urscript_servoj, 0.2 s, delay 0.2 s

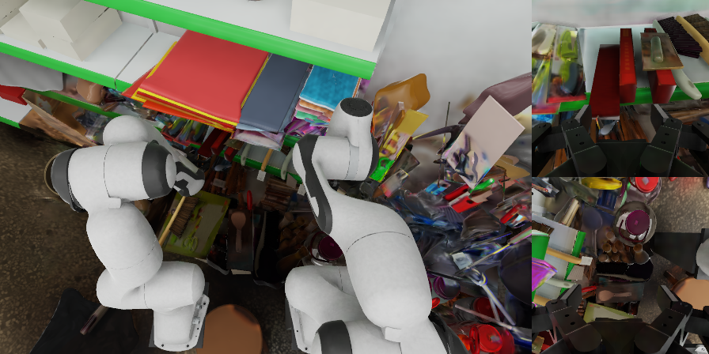R joints -1 -40 0 -153 0 112 44, 329 -234 642, -2 1 -100, -100 0 2, 85. L joints 3 15 2 -144 -137 142 117, 531 218 418, 74 -36 -57, -44 -90 0, 66. Camera -116 -45 1492, 46 0 -89, 2 -100 1
servoj([-0.0151, -0.7002, -0.0046, -2.6742, 0.0078, 1.9529, 0.7664]) # right
rq_move(0) # right
servoj([0.0469, 0.2628, 0.0372, -2.5109, -2.3884, 2.4703, 2.0407]) # left
rq_move(56) # left

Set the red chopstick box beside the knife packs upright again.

servoj([0.0729, 0.2823, 0.0533, -2.4895, -2.3256, 2.4626, 2.0113]) # left
rq_move(47) # left
